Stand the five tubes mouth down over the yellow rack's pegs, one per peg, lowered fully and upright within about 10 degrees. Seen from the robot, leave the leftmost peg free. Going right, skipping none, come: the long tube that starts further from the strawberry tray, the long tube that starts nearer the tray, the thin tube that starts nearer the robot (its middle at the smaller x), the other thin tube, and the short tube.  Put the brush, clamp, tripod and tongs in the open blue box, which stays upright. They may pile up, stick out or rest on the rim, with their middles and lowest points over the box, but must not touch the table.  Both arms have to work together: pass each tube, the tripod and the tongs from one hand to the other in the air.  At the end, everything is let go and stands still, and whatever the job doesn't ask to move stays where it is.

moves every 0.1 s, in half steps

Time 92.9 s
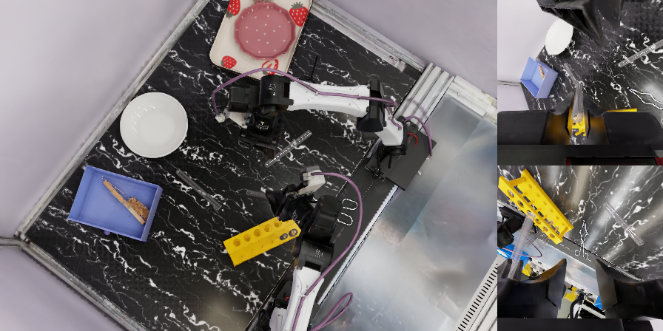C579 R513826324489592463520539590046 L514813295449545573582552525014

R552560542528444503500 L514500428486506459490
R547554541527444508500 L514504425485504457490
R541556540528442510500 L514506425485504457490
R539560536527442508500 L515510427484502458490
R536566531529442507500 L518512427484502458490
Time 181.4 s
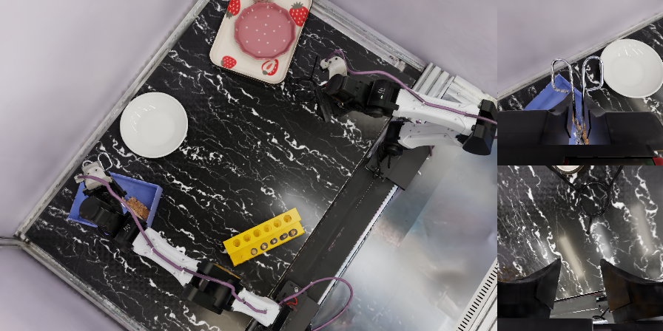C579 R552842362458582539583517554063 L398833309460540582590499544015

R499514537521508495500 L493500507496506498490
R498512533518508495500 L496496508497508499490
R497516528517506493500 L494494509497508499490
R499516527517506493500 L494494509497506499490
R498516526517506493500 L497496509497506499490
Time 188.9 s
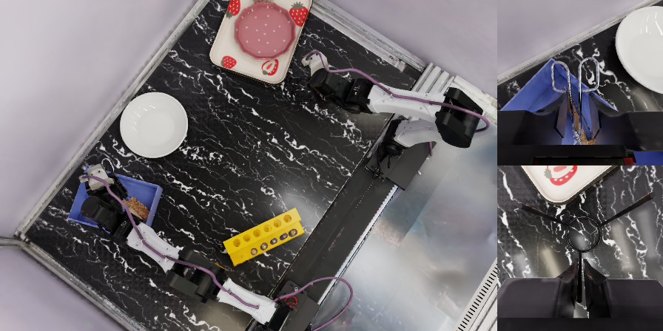C579 R545856377460576551579501561006 L394859311464545582591498541033

R500500500499500498493
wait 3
R500488500 L504486495
R500476500 L505476489
R500452500 L513450472
R497430499 L521422457
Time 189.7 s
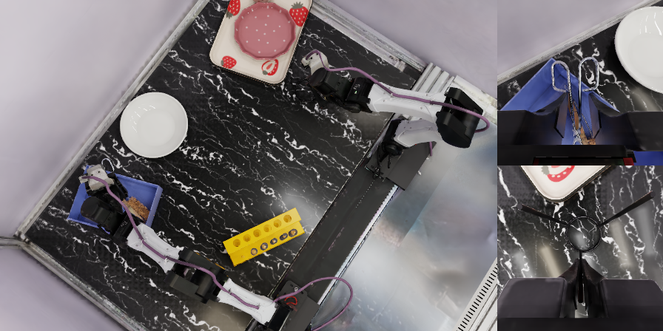C579 R546855377462578550579500561005 L395857310464545582591498541033

R484402494501484504496 L542386452502504499511
R472382487503470508496 L558360458504508502511
R462376473503454508496 L585364469506512501517
R457378462504446507496 L607382476503516498510
R451390449503442505496 L622410477503516493517
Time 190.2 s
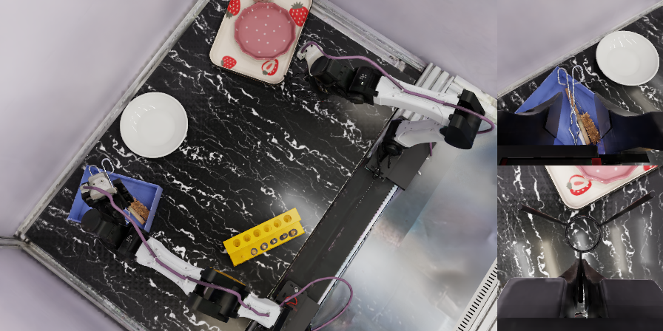C579 R541838375453577542568501573005 L404830302465539585592501538054

R446398438502440503496 L630428482500516490511
R445414436501444502496 L627450488499516491508
R448430441501450502496 L618462495499514491500
R454444447501456502496 L609470496499514491500
R467456459501468502496 L579492495498508489500
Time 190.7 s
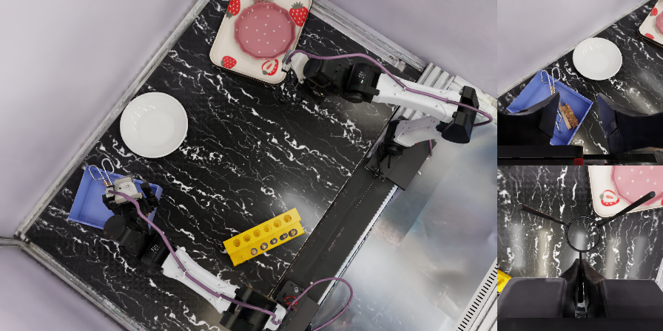C579 R532826365444578527544501590005 L424815300471536589595501530063

R463452460502468506496 L578496493498508489500
R456450457502466506496 L583498494498508489500
R447444451503462508496 L598496494498508489500
R453450459501468509496 L583494497499508491500
R454454457501468509496 L583492497500508493500
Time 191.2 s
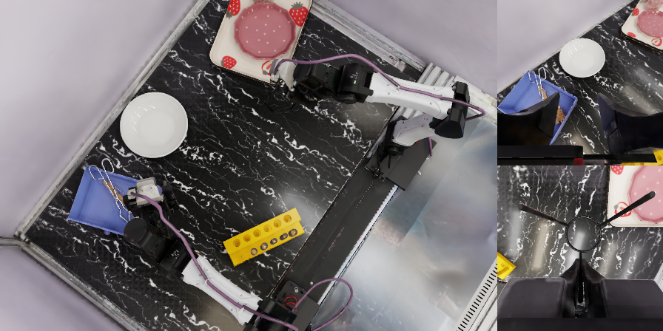C579 R526821358441579517529501596005 L438809299476534591597502525063

R454456454501468509496 L583500494499506491500
R446452445501464509496 L596510495497506488500
R451456453502468511496 L578510498497504488500
R453460452501468509496 L578508498498504489500
R453464452501468509496 L576516494498502489500
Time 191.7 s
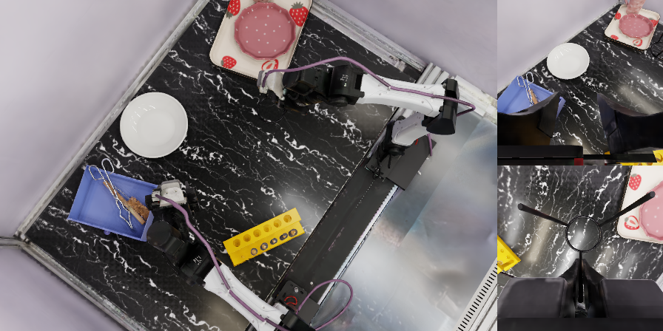C579 R519819352440580508513500599005 L453805298481532593598502519063

R445462443500464510496 L590530494497502488500
R452464450501468512496 L570524496496500491500
R454468449500468510496 L568522500497500492500
R452470448500466510496 L564524502498498494500
R442470440499462513496 L580540504497500492500
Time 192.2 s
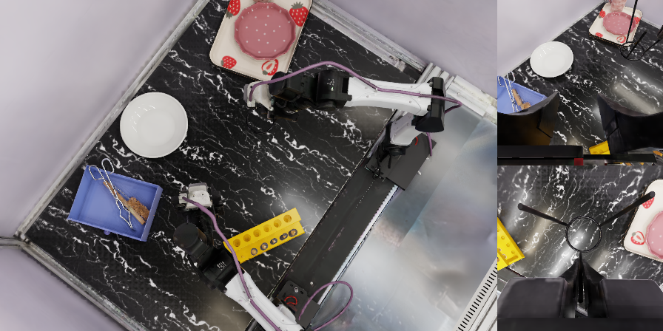C579 R511818344440580498497500600005 L469807297487532594599500513063

R452474448499468513496 L561532504498498494500
R449480443498464511496 L554530512499498496500
R442480440497460514496 L551532518501496497500
R437476439497460514496 L553542522499496496500
R437488432497456514496 L546548532499498496500
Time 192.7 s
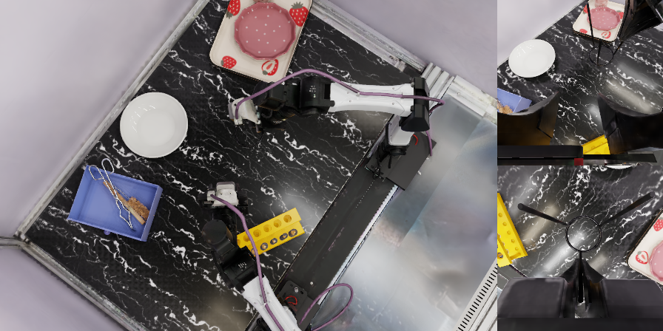C579 R504821337443581486479501598005 L484812300493532595600499507063

R437492432497456514496 L527540540503496498500
R450486444496464515496 L508530536503492498500
R451484449497466517496 L496532544501492497500
R455480455495468518496 L485530546498490497500
R459472460496472519496 L484528540498490497500
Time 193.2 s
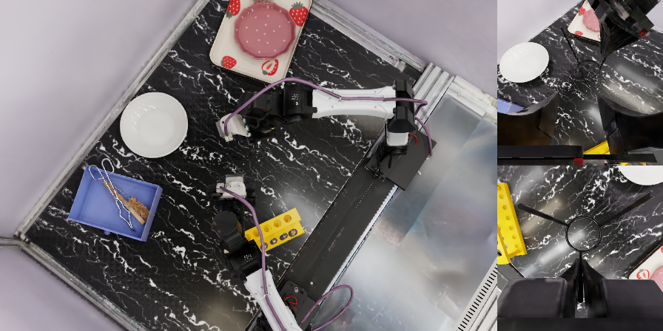C579 R499826331448583478464503593005 L488815305494530595600499506063

R464468464496478519496 L485524539499492498500
R473464470496484519496 L484510537502492499500
R475460474496488519496 L487504538503492501500
R474458476493490519496 L486504533502494499500
R477458477495490518496 L488498532503494501500
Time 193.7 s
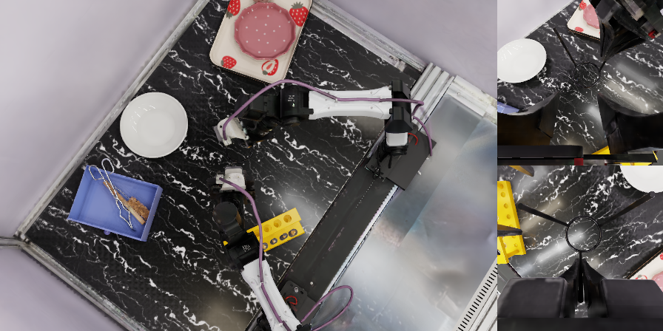C579 R497827329449582475459502591005 L487820310494533594600498507063

R477460477495490518496 L485492532504494499500
R479464480495492518496 L486492533504494499500
R485474486496494512496 L488494535504494499500
R494484492497498507496 L489494529503494501500
R499486498 L490492524503494501500
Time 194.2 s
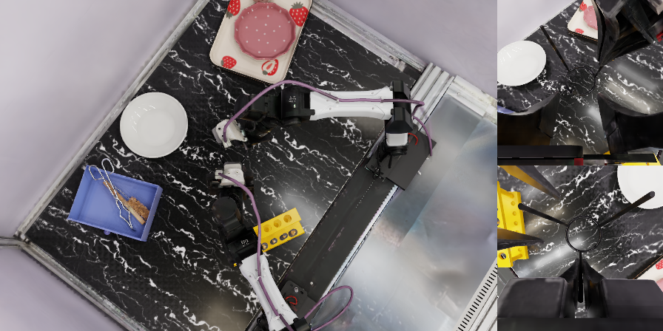C579 R494823326445578470455502589005 L487821313494532594600499507063

R501490502 L489490520503494501500
R503492501 L490488517503494501500
R504494502 L490492517503494501500
R504494502 L493494514503494501500
R504494502 L494498509
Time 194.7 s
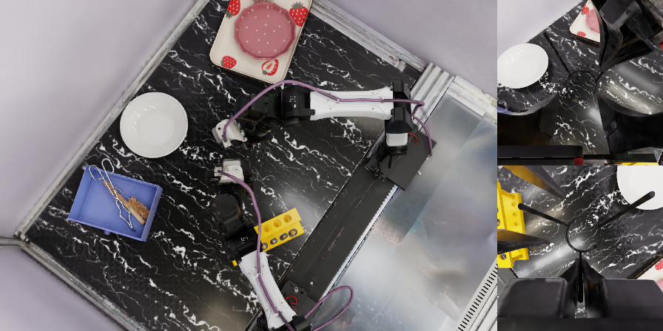C579 R494823326444578470455501589005 L486820315492531595600499509063

R504494502 L498498504
R504494502
R504494502
R503496501
hold
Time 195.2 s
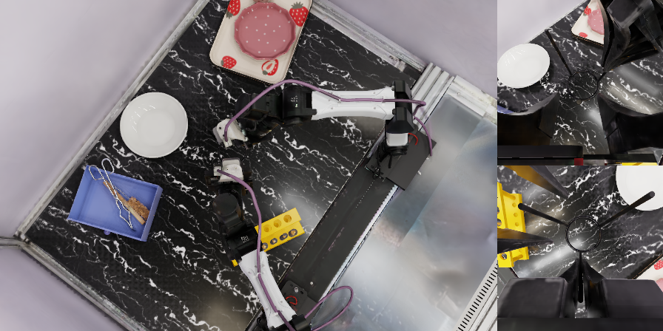C579 R494822326443577470455501589005 L485820315490531595599499511063

hold
R501504502
R501504502
R501504502
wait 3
R501504502
L501502504
L501504512
L500504510
L500506514
L498506516
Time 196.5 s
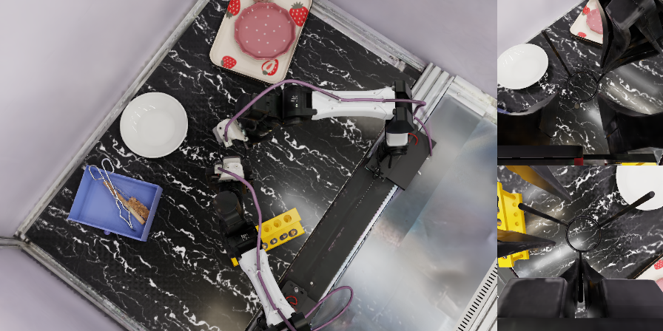C579 R494822326444577470455501589005 L486820316491531595600499510063

L497504514
L497502509502498499460
L493500504502496499460
L494498502502496499469
L494500502
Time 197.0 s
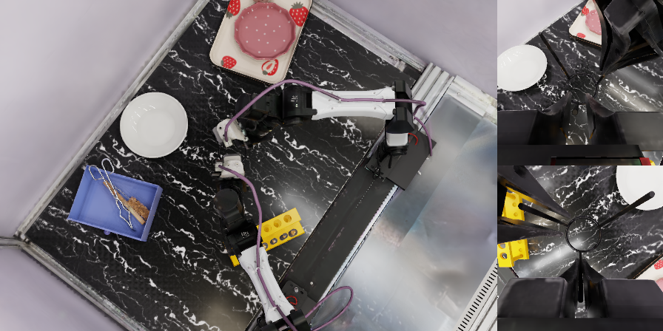C579 R494822326444577470455501589005 L486821318492531595600498509023

L494500502
L496500501
hold
L498504501498500501477
L498504501498500501477
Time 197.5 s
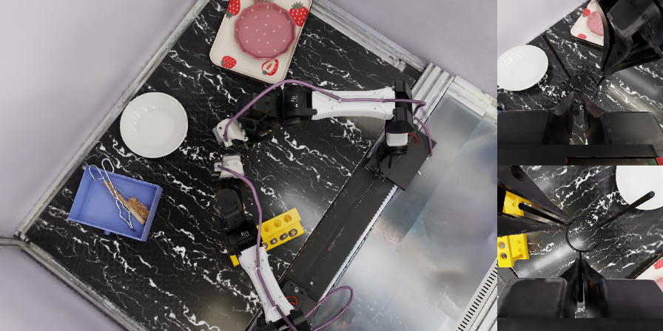C579 R494822326444577471455501589005 L486820318490531595599498511009

L500502500498500501486
hold
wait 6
R502500499500500500538
R502500499500500500538
R503498501500500500532
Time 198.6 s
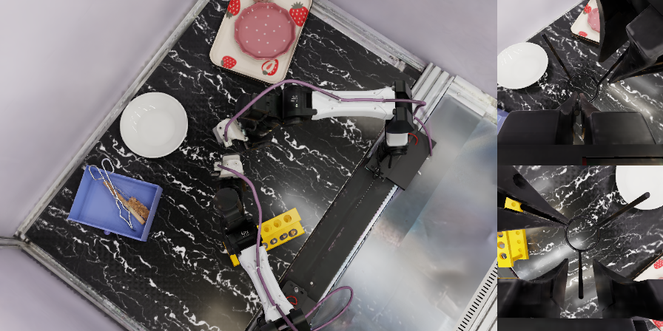C579 R494822326444577471455501589039 L486821318490532594599498511005

R506494501 L501494502
R513482505 L499490503
R524470510 L499490503
R537452516 L499490503
R550436520 L499490503
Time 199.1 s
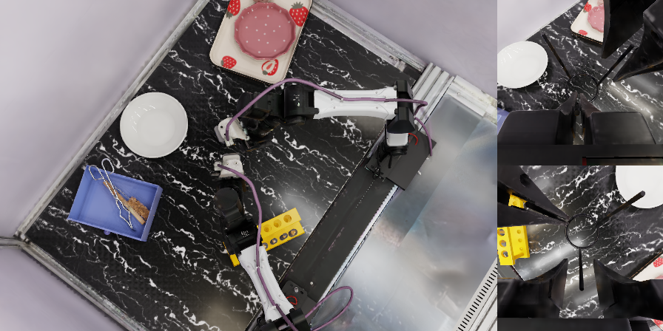C579 R496819327444577471455501589041 L486822318490533594599498511005

R550434520 L472480495506490501496
R545444516 L445470487507480500496
R539462507501498497500 L424462481509472499496
R534476504500496493500 L405460475509462499496
R531480506500496493500 L400464471508458497496
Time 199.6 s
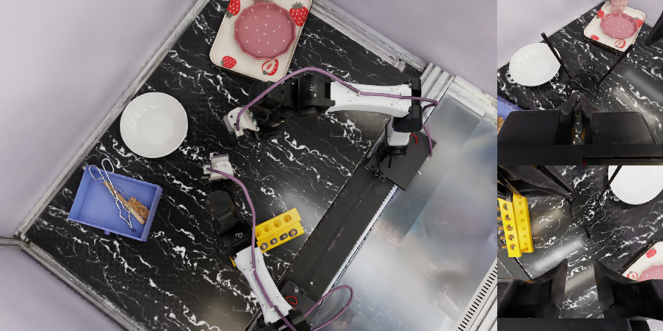C579 R500810329441576472457500590041 L478819316482531593598499519005

R529478507 L405468470508458497496
R524480508499496496500 L404472469507458496496
R525484505499494496500 L400478466505456494496
R524480503501494497500 L400484466504458492496
R522482504501492497500 L399492465502456492496
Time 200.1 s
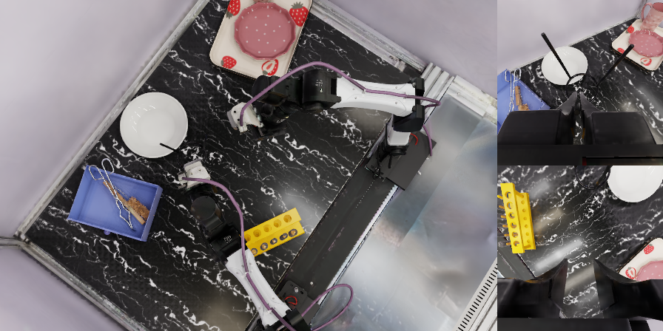C579 R503805331441576472458500591041 L459812311458526587590499543005

R522484504501492497500 L400500464500456490496
R521484503501492497500 L402502463500456490496
R518492502499492496500 L400506459500456490496
R516496499499492496500 L399508458500456490496
R513502501499494496500 L399508458500456490496
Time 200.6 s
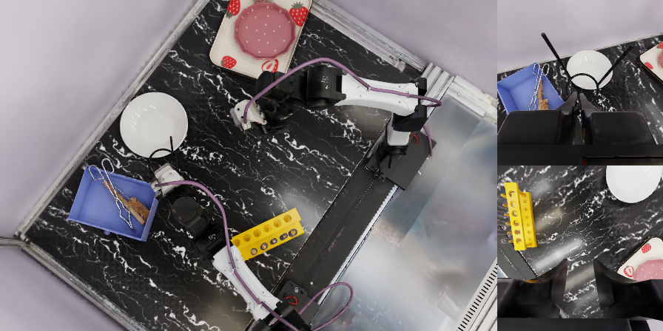C579 R504802331441576472457500590041 L441811306440527575578497563005

R512506499501494494500 L400512456499456491496
R510506500501494494500 L399514455498454489496
R509506499499494496500 L401516454498454489496
R506506501499496496500 L401522451498454489496
R503508501 L403528450496454491496
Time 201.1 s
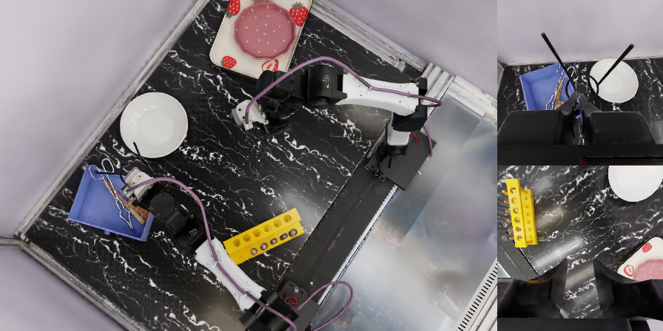C579 R506802331443577471455501589041 L424812301425529559561496579005

R500508500 L406530448496454491496
R499506498 L406536448496454491496
R497506499 L408538446496454491496
R496506501 L411540447496454493496
R496506501 L419546449496456493496
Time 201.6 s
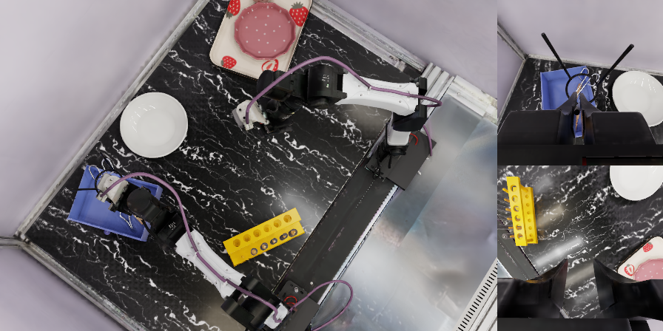C579 R506802331444577470455501589041 L408816296415532542543497590005

R496504501 L433546451496460493496
L445542455496464493496
L455534458497468495496
L468522466498474497496
L477522470499478498496
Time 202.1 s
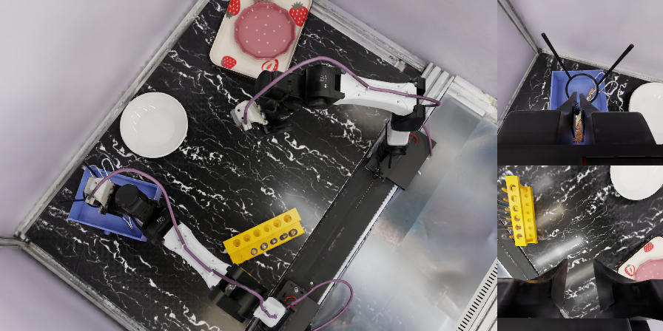C579 R506803331444577470455502589041 L398823292410535527528500596005

L481522472499482498496
L484526472501484497496
L483526475501484497496
L482524476502484499496
L482524476502484499496
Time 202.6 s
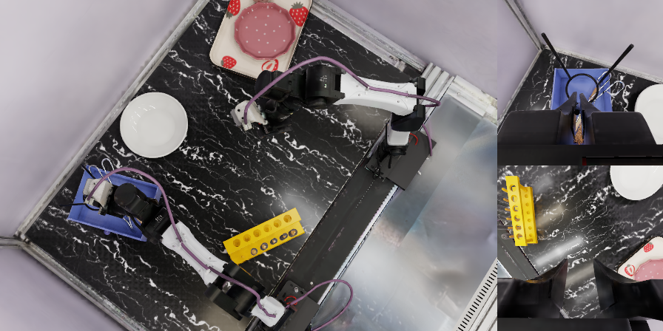C579 R506803331444577470455501589041 L397827291410537522524502597005

L480522477503484501496
L483514478503486501496
L484506480504488502496
L487500480504488502496
L487498480504490502496
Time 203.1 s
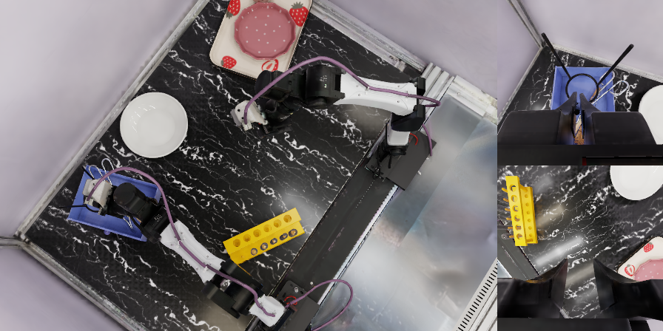C579 R506803331444577470455501589041 L396830290410538520522503597005

L488498482504490502496
L488498482504490502496
L489498483504490502496
L492500488501492502496
L497502495
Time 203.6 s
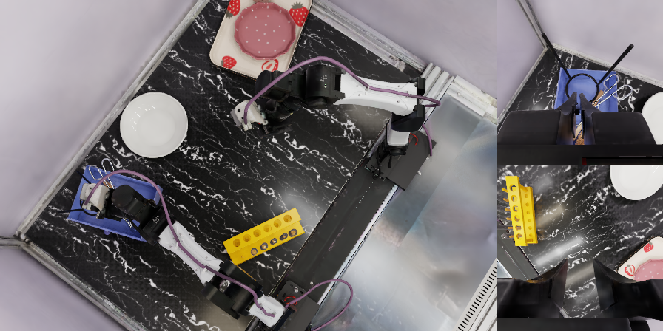C579 R506803331444577470455501589041 L394829288408536516518501598005

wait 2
L502500503
L502498503
L502498503
hold
L498508501
L493518500
L489528498
